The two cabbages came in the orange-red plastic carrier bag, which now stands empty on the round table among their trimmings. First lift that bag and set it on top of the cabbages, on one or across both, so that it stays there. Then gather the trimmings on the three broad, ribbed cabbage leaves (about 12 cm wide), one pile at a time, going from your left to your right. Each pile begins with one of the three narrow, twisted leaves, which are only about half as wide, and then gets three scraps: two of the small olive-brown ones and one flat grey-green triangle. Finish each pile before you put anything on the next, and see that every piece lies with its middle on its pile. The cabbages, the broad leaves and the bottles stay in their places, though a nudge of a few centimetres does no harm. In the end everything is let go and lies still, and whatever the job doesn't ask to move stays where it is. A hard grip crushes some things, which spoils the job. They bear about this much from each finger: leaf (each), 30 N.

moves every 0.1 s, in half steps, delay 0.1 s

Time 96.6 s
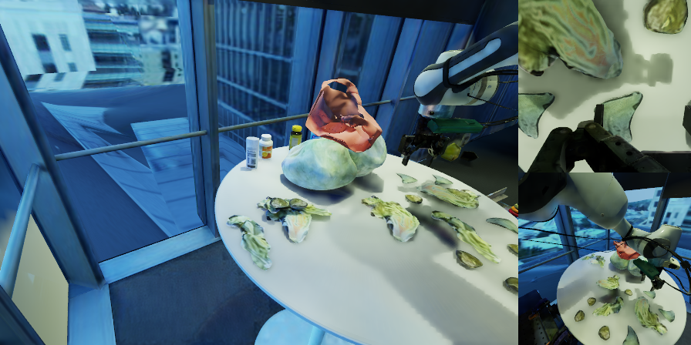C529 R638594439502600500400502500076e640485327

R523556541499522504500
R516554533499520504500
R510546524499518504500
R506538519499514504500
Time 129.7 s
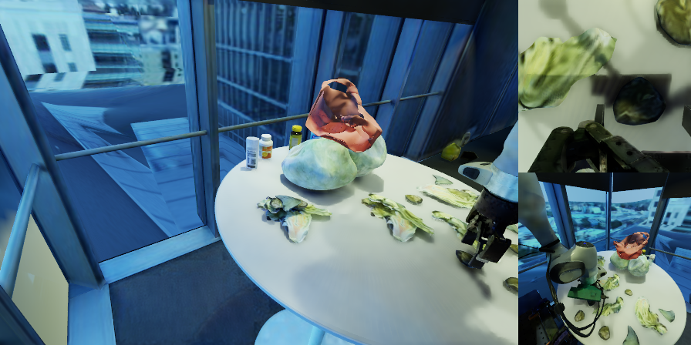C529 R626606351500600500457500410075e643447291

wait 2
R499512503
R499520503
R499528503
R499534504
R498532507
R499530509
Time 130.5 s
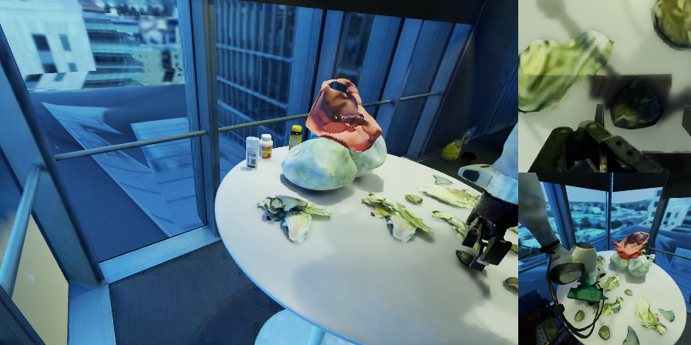C529 R626608350501600499457499410075e643448292

R497524511
R496520514
R494516514
R494514514
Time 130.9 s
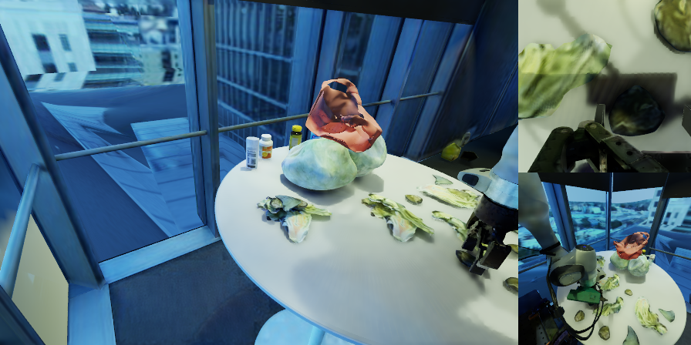C529 R627610350501600499457499410075e642448294

R494512514503500501478
R494512514503500501478
R496510514501502502481
R497508509500502500492
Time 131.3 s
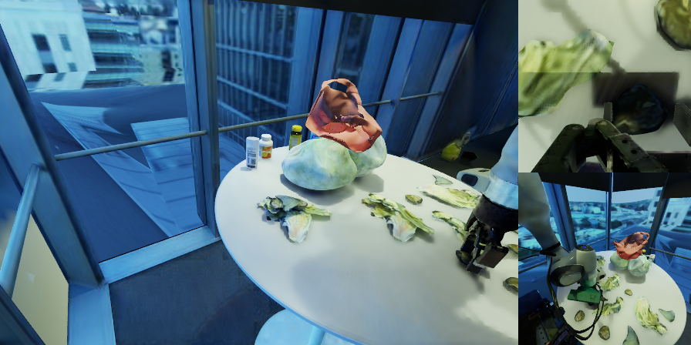C529 R626610351501600500457500410053e642449294

R498494507
R499484504
R496462508500508500500
R495440510498514501500
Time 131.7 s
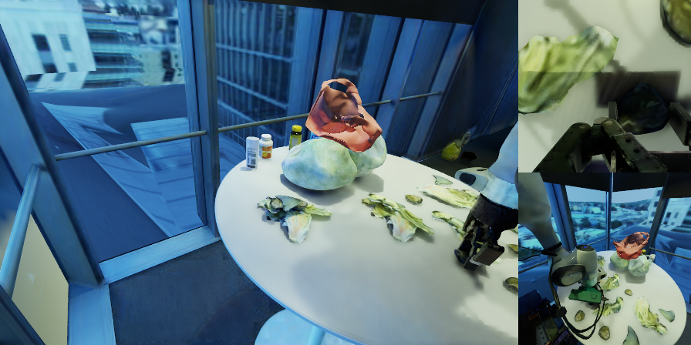C529 R626609353500600501455501411053e643448293

R488426521498528501500
R482416529497538499500
R472426538497544499500
R465438542497546499500
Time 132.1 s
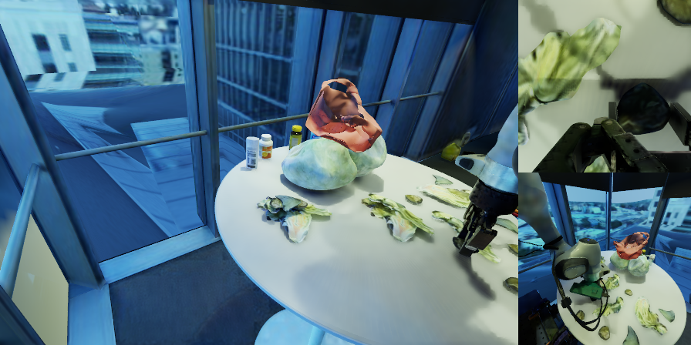C529 R623601358499600501442501418053e643446290

R463458549497548499500
R462472554496548499500
R461484558495550497500
R458496561495550497500
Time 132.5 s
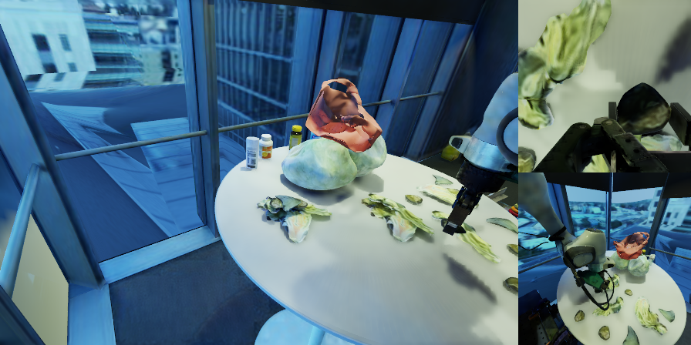C529 R618595366499600502425501434053e642446289

R457504564495550497500
R457510564495548497500
R468510545493536498500
R473512542493532498500
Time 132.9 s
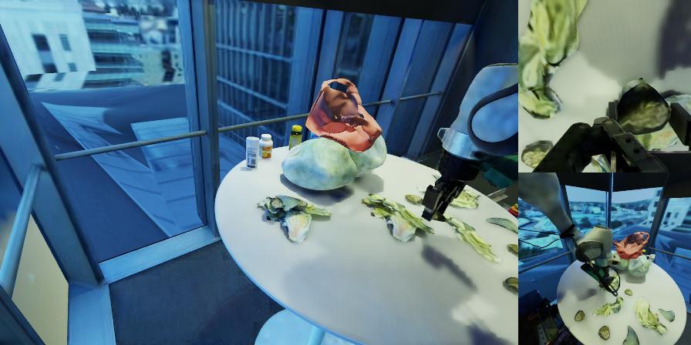C529 R612595375499600502412500453053e638449293

R476510537495530497500
R476508537496530499500
R479506527496524499500
R481510520495518497500
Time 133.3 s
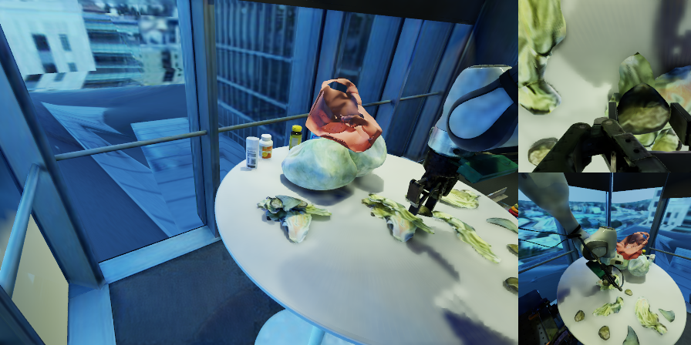C529 R609597381499600502406500466053e635453297

R486510515495516497500
R487512512495514497500
R487510512495512497500
R490508509495510497500
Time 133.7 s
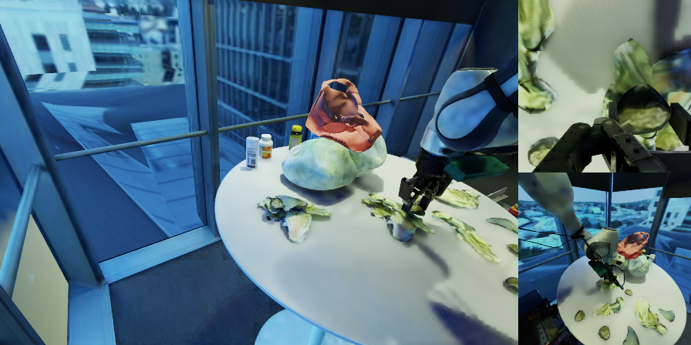C529 R607599384499600502404500472053e634455300

R492510507495508497500
R494512502496506499500
R496508499496504499500
R495504497
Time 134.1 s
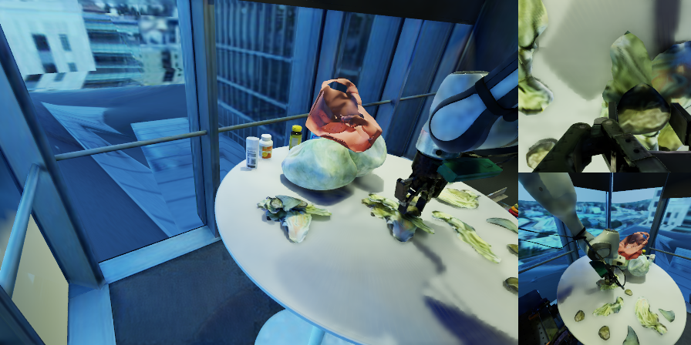C529 R607601385500600501403500475053e633456301

R496498499
R496496499
R495496497
R497496497
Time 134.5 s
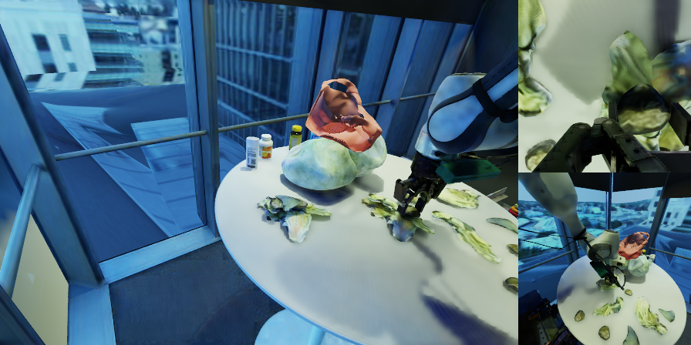C529 R607601385499600501403500475053e632457302

R499498496
hold
hold
hold
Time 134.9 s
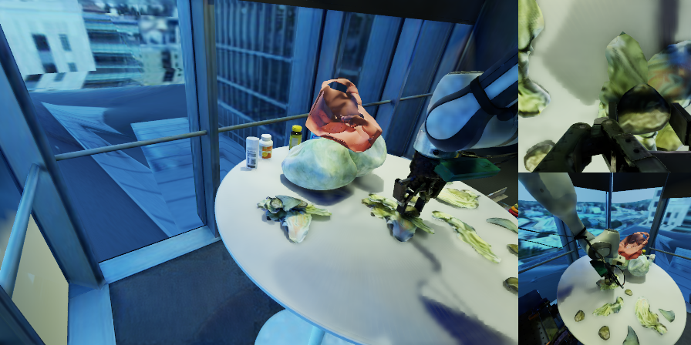C529 R606601384500600500403500476053e631457301

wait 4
R498500501
R496502501
R496504499
R496506499
R496506499500498500513
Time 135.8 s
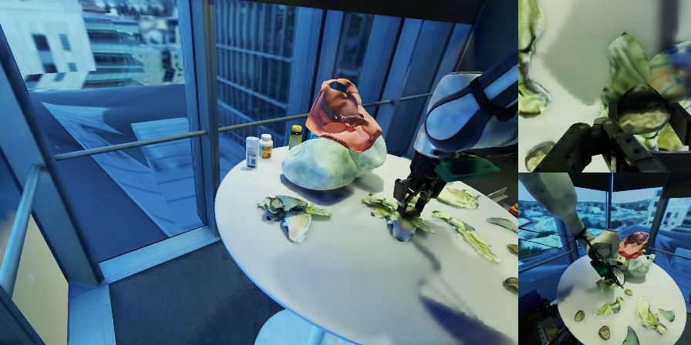C529 R606601385500600500403500476053e631457301

R496504499500498500513
R496500501500500500510
R496498501
R498488501
